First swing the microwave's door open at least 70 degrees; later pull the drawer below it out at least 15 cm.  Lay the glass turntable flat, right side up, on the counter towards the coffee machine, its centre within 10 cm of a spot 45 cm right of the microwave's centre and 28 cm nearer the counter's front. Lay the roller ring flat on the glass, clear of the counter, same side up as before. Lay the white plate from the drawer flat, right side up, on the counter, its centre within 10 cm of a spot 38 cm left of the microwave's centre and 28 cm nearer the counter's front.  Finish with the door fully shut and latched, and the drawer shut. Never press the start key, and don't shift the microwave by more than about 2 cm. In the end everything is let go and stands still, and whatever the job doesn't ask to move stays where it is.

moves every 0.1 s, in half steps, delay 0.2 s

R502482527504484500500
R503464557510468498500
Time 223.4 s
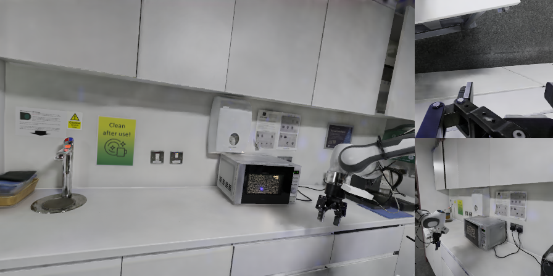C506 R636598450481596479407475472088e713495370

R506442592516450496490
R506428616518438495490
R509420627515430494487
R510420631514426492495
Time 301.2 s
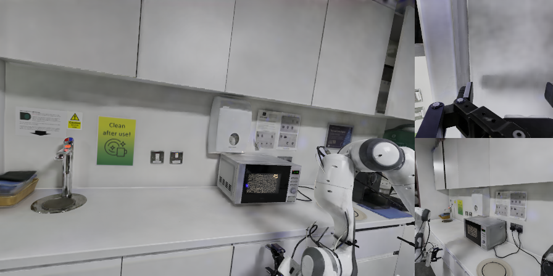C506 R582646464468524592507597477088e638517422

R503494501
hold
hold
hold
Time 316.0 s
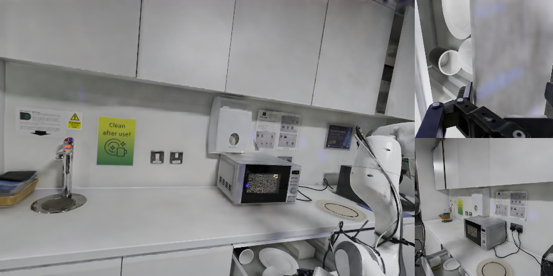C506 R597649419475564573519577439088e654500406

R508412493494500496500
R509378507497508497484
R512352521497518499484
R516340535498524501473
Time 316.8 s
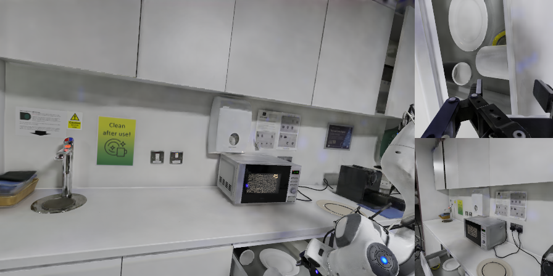C506 R598628418491572568511569428061e677491393

R561472663487500501493
R560496659487492499489
R557510647486482497494
R551540615483464496495
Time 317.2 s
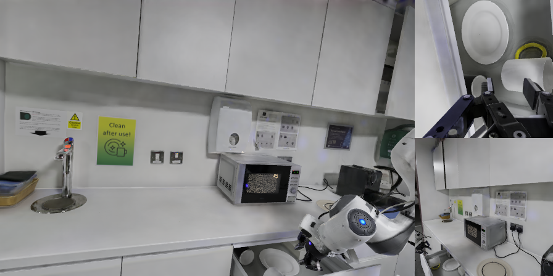C506 R604623437494577564507564424041e688489389

R546566590481450495500
R541590568478442493500
R537608556476440492500e429524650
R522610545478450493500e425536654
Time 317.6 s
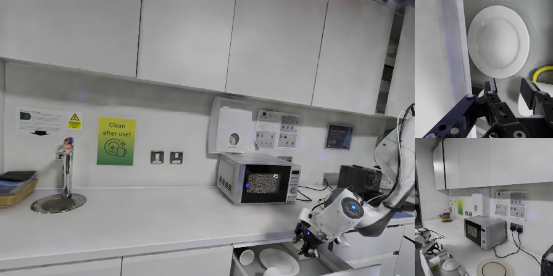C506 R611629455485581556522558422036e686489397

R510612541483460496500e424546652
R497606531486474497500
R486594520489486500500
R479564512494494502500
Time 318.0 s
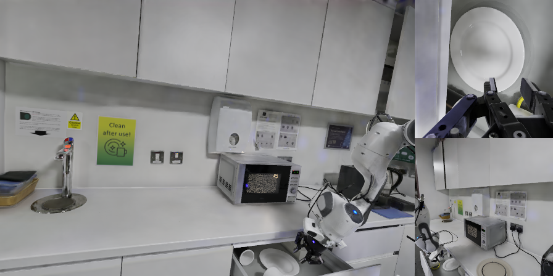C506 R618645462477586545543551425036e677493415

R476540511
R478512511504498505500
R482492514505498507500
R484478515507498506500
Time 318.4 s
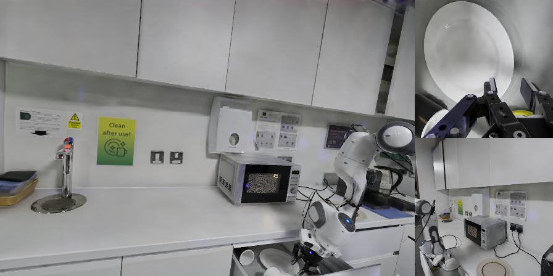C506 R618659462477589539546545424036e669500429

R487472516507500506500
R489472515506500504500
R488472513506500504500
R492474512506500504500
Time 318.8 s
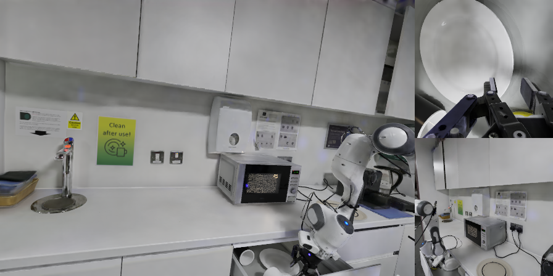C506 R617660462476589539546545424036e668501431

R497476510505500502500
R500482506
R504488500
R507494495
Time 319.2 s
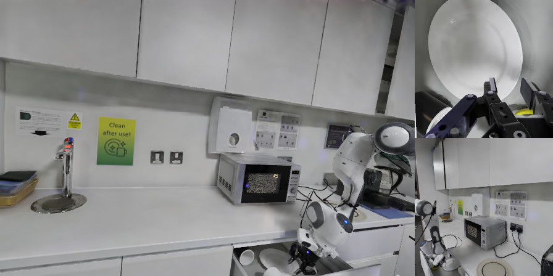C506 R615658464475588540545548425036e669500431

R509500495
R505502496
R502502499
R500502500
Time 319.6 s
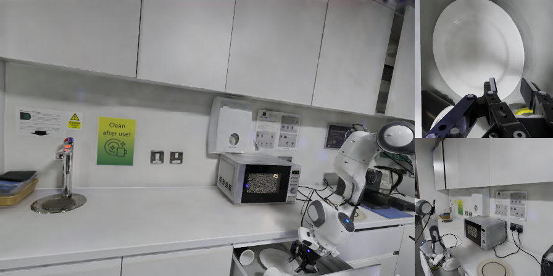C506 R615656464474587541545549425036e669499429

hold
hold
R498520501
R496538500
R496552500
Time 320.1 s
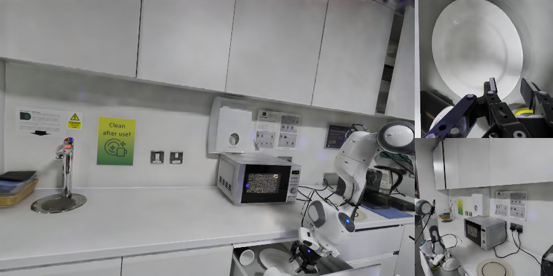C506 R616657464475588541545548425036e670499429

R494564496
R491566499
R486562503
R479550512
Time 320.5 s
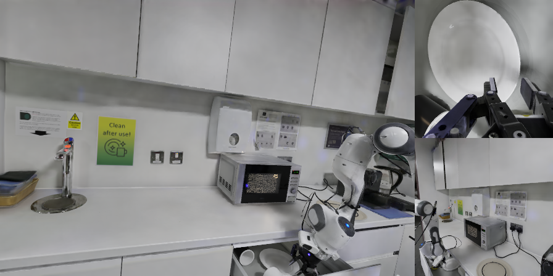C506 R617661464476587543546549426036e668501432

R478540519
R477530528500506506500
R481522533505512509500
R484520536511518511500
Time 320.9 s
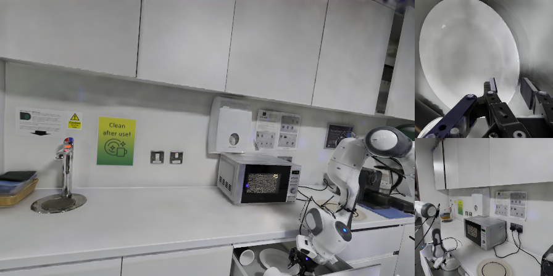C506 R616665465476587543546549426036e665505437

R482516537515524511500
R481516533516526513500
R479514530516528513500
R480516521513524512500
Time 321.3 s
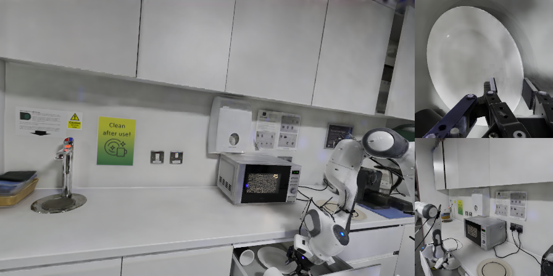C506 R615666472477583551538556426036e664506438

R484518513510520509500
R486520501505512509488
R489522494502508506488
R490524491500504504483
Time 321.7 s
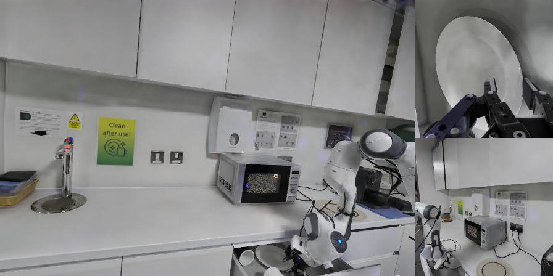C506 R614666476480577560528563428035e662508439

R491524488500504504492
R491522488500502504477
R489518489500502504485
R489516489498502505487
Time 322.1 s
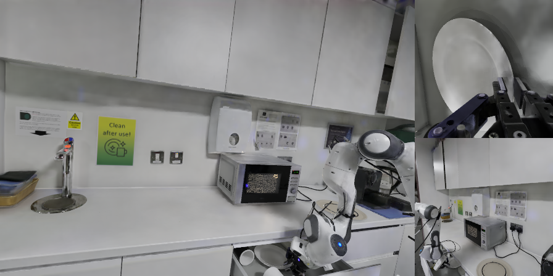C506 R614667476480577561526564428014e661509439

R489516489497502503490
R491516488497502503490
R491516488497502503490
R492516490
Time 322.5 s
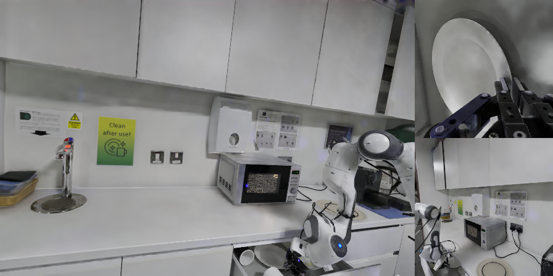C506 R614667476480576562526565428011e661509440

R492514490
R495514491
R497514493
R499502492
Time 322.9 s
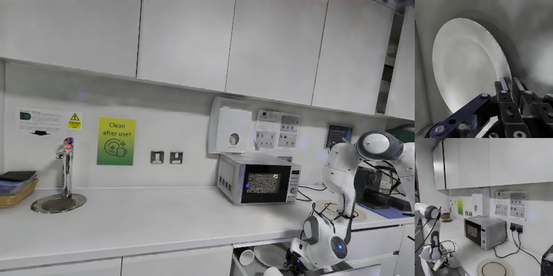C506 R613668476480576562524565428011e660509439

R501490491
R502478489
R502466489
R505450485498498501490
R507434484
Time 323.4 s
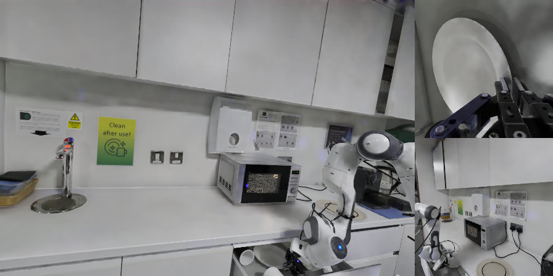C506 R612667475480576562524565428011e660509439

R511420485504498500490
R514408486509498501490
R515408490511498500490
R517414493511498500492
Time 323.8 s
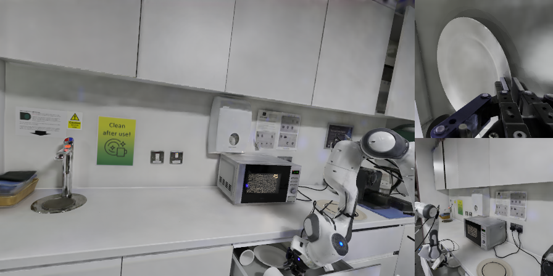C506 R612664473479577561523564427010e662506436

R517432500510498498492
R517446504508498499493
R515458505506498498493
R513464506506498498493
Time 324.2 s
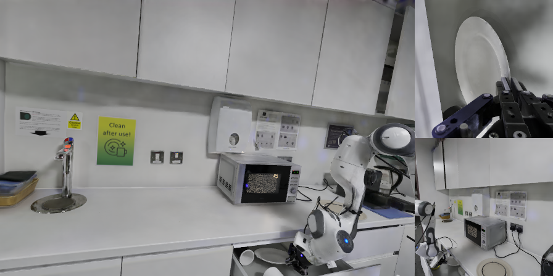C506 R612657471478575563522566428007e664502430

R511466506506498498494
R511466506506498498494
R509468507
R505470509
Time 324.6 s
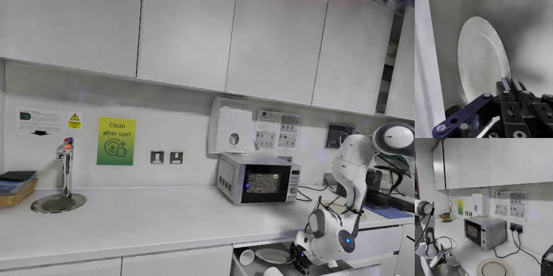C506 R612656471478574563522567429007e665501429

R504478509
R501488508
R501498504
R500504504
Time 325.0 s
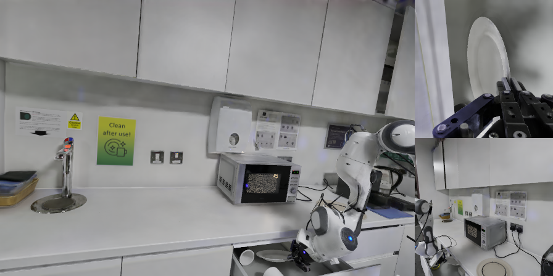C506 R614652471478573565523568431006e667498425

R499506503
R499506503
R499506503
R499506503
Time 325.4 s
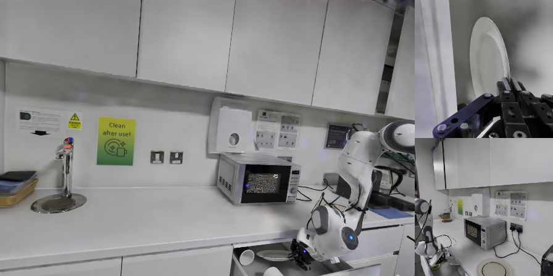C506 R614651471478573565523569431005e668498424

R498506501
R498506501
R498506501
R498506501
R489488489497514499495
R481468478497530499495
R472450461500540500495
R468432450503542501495
R473422437505540502495
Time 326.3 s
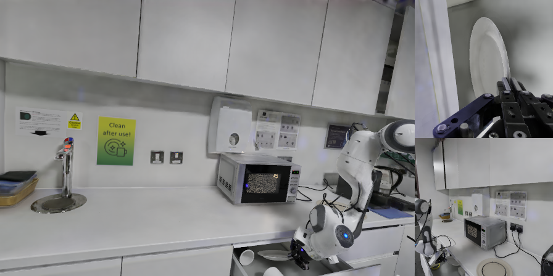C506 R613651470486574565516567427005e668497423

R483414434509538501495
R497410426511534500495
R511404423514528499496
R522400419514522499496
